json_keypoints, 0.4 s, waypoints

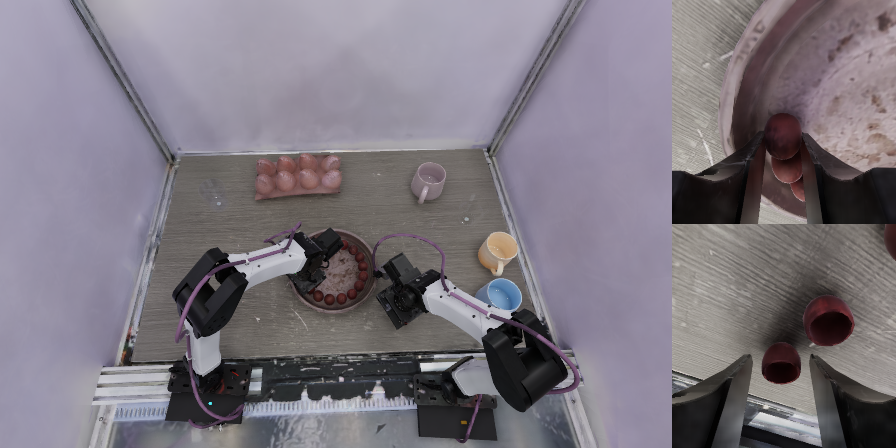R 178 -187 27, 14 10 -98, 58 -82 0, 49. L 254 77 27, 18 18 -97, 69 -72 0, 29. Camera -105 -13 1002, 50 2 -86, 5 -100 0
{"right": {"points": [160.8, -199.7, 144.9, 158.1, -158.9, 26.9, 198.0, -215.3, 26.7]}, "left": {"points": [232.2, 56.2, 143.3, 271.4, 59.6, 27.3, 237.1, 95.1, 27.3]}}

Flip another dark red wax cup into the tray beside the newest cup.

{"right": {"points": [160.7, -199.8, 144.8, 165.5, -169.6, 26.7, 190.5, -204.9, 26.6]}, "left": {"points": [232.7, 57.0, 143.6, 276.0, 54.8, 27.2, 231.4, 101.1, 27.5]}}
